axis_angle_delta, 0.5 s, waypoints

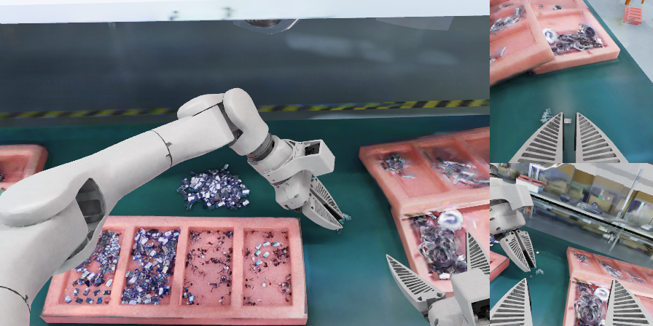R 360 -258 164, 93 0 -37, 12 -94 31, 119. L 504 -144 45, -15 -63 -76, -97 23 0, 17. Camera 10 46 796, 66 -1 -75, -3 -100 -1

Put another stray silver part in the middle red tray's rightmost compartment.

left position: 0.3 -1.0 -1.9; rotation: -0.06 -0.25 -0.97 0.5; gripper: 1.8
